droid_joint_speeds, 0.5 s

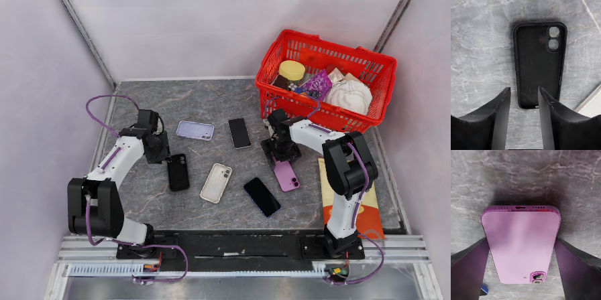R joints 23 110 71 -43 1 5, 309 -167 20, 13 5 -99, 32 -95 -1, 72. L joints -6 84 57 -41 0 -17, 297 266 93, 37 -4 -93, 18 -98 11, 29. Camera -155 11 968, 49 3 -87, 1 -100 -3

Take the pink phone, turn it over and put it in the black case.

[0.06, -0.53, -0.24, 0.54, -0.27, -0.02, 0.27, 0.03, 0.08, 0.03, -0.12, 0.19, -0.09, 0.64]
